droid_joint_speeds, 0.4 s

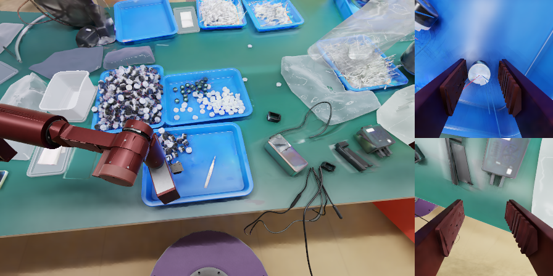R joints 56 21 -39 -98 102 87 -6, 437 -562 155, 0 -1 -100, 50 -87 1, 43. L joints -8 72 6 -119 -78 86 -35, 371 124 17, 0 0 -100, -92 -40 0, 32. Base. Head 0 60. Camera 185 0 610, 50 1 -87, 0 -100 -1

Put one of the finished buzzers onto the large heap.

[0.00, 0.00, 0.00, 0.00, 0.00, 0.00, 0.00, 0.54, 0.11, 0.00, -0.08, 0.02, 0.07, 0.09, 0.02, 0.67, 0.000, 0.000, 0.000, 0.00, 0.00]
